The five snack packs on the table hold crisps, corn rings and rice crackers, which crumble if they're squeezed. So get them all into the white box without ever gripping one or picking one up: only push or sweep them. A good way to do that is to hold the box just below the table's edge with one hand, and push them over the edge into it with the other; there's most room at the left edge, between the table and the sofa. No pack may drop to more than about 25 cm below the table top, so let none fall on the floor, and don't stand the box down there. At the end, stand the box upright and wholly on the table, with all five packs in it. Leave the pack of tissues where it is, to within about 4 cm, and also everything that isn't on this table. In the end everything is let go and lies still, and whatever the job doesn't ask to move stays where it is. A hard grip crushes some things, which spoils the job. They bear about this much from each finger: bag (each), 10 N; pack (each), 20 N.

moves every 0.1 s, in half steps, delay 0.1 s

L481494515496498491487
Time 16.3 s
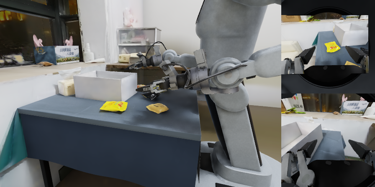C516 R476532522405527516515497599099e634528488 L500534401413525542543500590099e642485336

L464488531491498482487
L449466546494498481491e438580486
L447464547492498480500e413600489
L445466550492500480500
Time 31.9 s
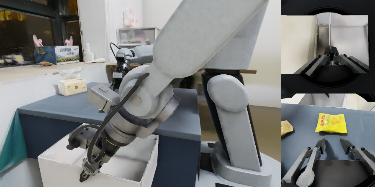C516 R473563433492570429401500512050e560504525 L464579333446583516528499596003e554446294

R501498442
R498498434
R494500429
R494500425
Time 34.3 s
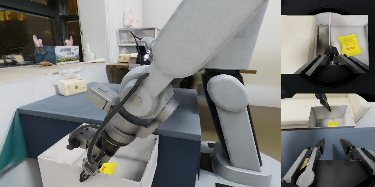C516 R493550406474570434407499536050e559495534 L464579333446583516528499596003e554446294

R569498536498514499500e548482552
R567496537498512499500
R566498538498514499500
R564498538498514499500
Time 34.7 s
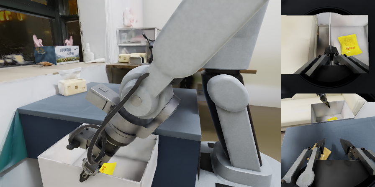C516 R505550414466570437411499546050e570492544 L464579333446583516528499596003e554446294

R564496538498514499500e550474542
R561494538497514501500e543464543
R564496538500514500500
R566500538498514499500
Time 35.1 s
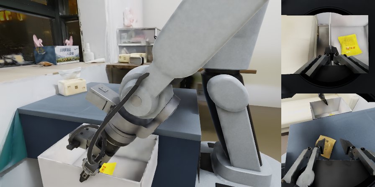C516 R516550423459570441417499556050e581489551 L464579333446583516528499596003e554446294

R566498534496514498500e553470532
R542500524499508497500e520470522
R535506516500502500500
R527512521499504502500
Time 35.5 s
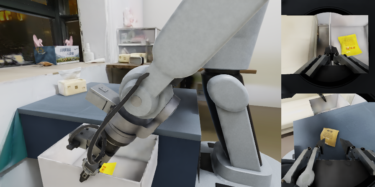C516 R526551429455569443421499562050e590484556 L464579333446583516528499596003e554446294

R535520523
R523512512499504497500e506482510
R518512509e496484507
R514512507
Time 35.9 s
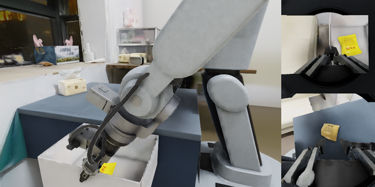C516 R531554433454569444423500564050e594482559 L464579333446583516528499596003e554446294

R512514511
R509512509
R510512507
R510512507
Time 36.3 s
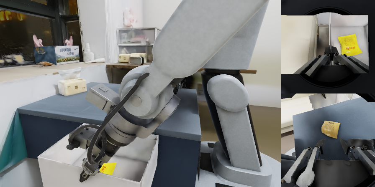C516 R533556434454569444423500564050e594480559 L464579333446583516528499596003e554446294

R512512508e498490504
R508510506e494490503
R502504505
hold
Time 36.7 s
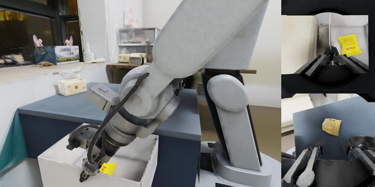C516 R534558435454569444423500564050e594479560 L464579333446583516528499596003e554446294

hold
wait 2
R498514495
R495530488
R497534485500502500500
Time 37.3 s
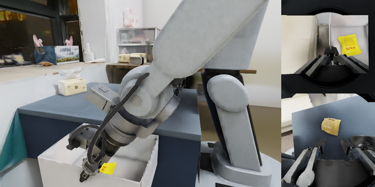C516 R534559435454569445423500564050e594479559 L464579333446583516528499596003e554446294

R496528491
R488514480
R477506470
R463498454
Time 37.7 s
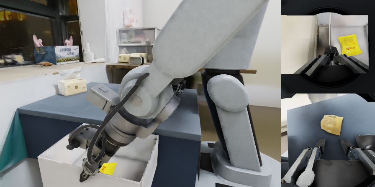C516 R532564432453570445424500565050e590484556 L464579333446583516528499596003e554446294

R457498448
R452496444
R450498445e433528456
R450498445e430522453
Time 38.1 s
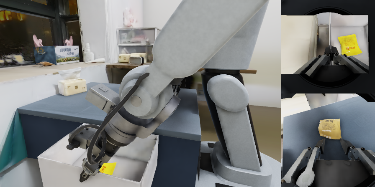C516 R524564421454569445424501565050e580491549 L464579333446583516528499596003e554446294

R450498445
R452500446
R448498444502500501500
R447498446e431504446
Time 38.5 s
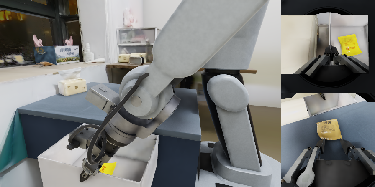C516 R515564410454570445424500565050e568496540 L464579333446583516528499596003e554446294

R448496444e428494447
R448498448
R452502446
R449500447
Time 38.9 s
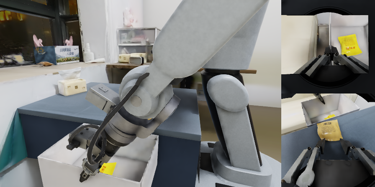C516 R506563399454570445424500564050e556496529 L464579333446583516528499596003e554446294

R449500447e442486443
R449500447e440478442
R448502448
R451502447503500499500
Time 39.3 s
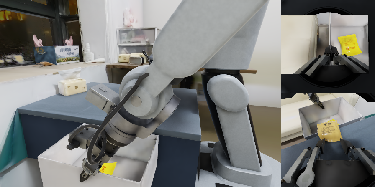C516 R496563388454570445424500565050e546495518 L464579333446583516528499596003e554446294

R451498447
R473482491502498501500e472468488
R497466532500494500500e483450536
R512458556502492501500
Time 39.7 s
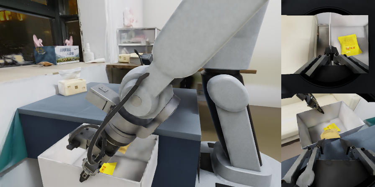C516 R490561383455571445423500564050e540492512 L464579333446583516528499596003e554446294

R519456555500492500500
R525458551498492499500
R522462557500492500500e505436561
R523470559500492500500e505428559
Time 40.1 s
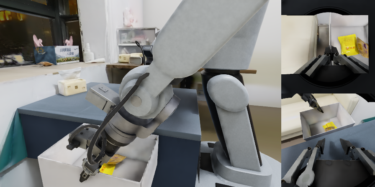C516 R493554395458571444420500560050e542483525 L464579333446583516528499596003e554446294

R524478562502490501500
R527490566500490500500
R525494565500490500500
R525500569500492500500e533452553
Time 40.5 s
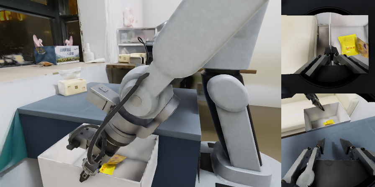C516 R497550407461571441416500555050e546471537 L464579333446583516528499596003e554446294

R524498567500492500500e535450550
R526500567502490501500
R524500567502490501500
R524500567501492498500
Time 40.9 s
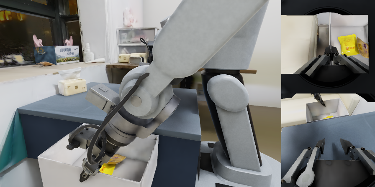C516 R501550421465571439413499549050e554463547 L464579333446583516528499596003e554446294

R523500568501492498500
R523500568500492500500
R523500568500492500500
R524500567500492500500
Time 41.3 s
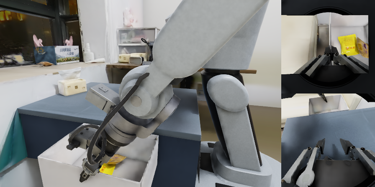C516 R506550435469571437410500544050e564456556 L464579333446583516528499596003e554446294

R521500567502492501500e565486531
R523502568503492499500e566490530
R522500566500492500500
R517498567500492500500
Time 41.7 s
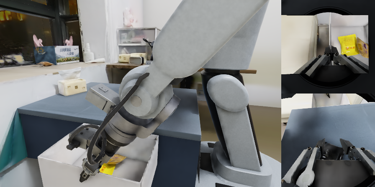C516 R511550448473571435407500538050e577453562 L464579333446583516528499596003e554446294

R519502573501492498500
R517502572502492501500
R518504570502494501500
R512502542
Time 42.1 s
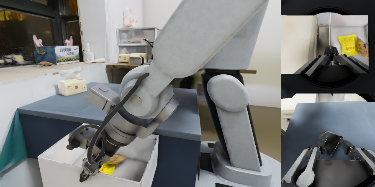C516 R515550462477572434405499532050e587449565 L464579333446583516528499596003e554446294

R507510535e529508506
R510516532500496500500e525510504
R509520539
R505512525
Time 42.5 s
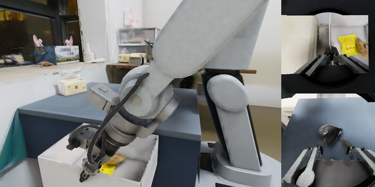C516 R517552469479572434405499530050e593449566 L464579333446583516528499596003e554446294

R506514519
R507516513
R506516514
R507514513
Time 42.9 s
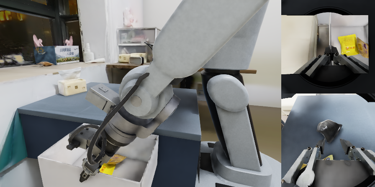C516 R518554473478572434405499530050e595450567 L464579333446583516528499596003e554446294

R505514512
R506514510
R506514510
R507510508
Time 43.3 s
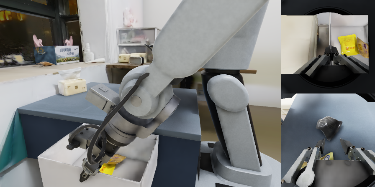C516 R518557475478572434405499530050e595450567 L464579333446583516528499596003e554446294

R504506505
hold
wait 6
R510510494513502496500
R518520487527506491500
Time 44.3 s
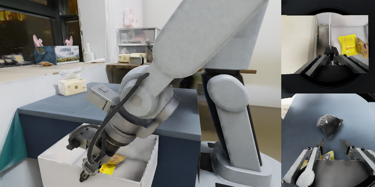C516 R519559476479574436405500531050e595450567 L464579333446583516528499596003e554446294

R516518472519502494500
R510520472511500497500
R500518470
R493504456
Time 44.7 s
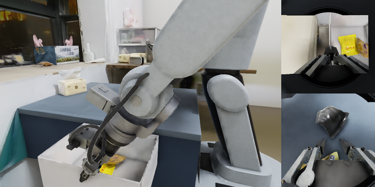C516 R521563473480582446406499534050e590451566 L464579333446583516528499596003e554446294

R482496443497498501500
R477496436495500502500
R477498432e457534482
R477500432495500502500e458538481
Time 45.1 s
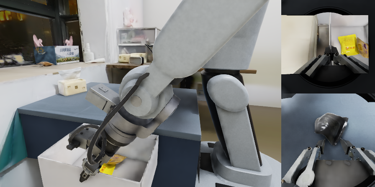C516 R518563462480581445406500533050e581454563 L464579333446583516528499596003e554446294

R472496427494500503500
R472498432495500502500
R475498431495500502500
R474500433
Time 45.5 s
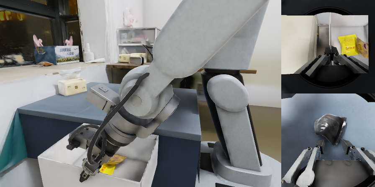C516 R513563448479579442406500533050e572460559 L464579333446583516528499596003e554446294

R475500431495500502500
R473496430494500503500
R474498433
R475498431495500502500
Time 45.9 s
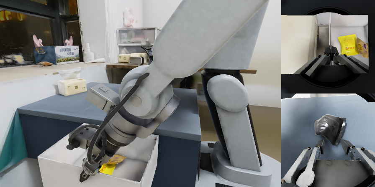C516 R509563434478577440406500534050e563466553 L464579333446583516528499596003e554446294

R473498430495498502500
R471500433495500502500
R472498432
R474500433496502503500
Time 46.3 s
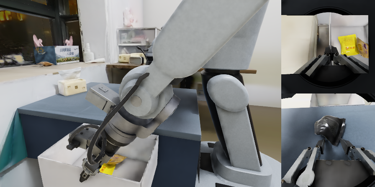C516 R504563420478574437406500533050e554471545 L464579333446583516528499596003e554446294

R472498432495500502500
R474500433495500502500
R471498433
R474498433495502502500
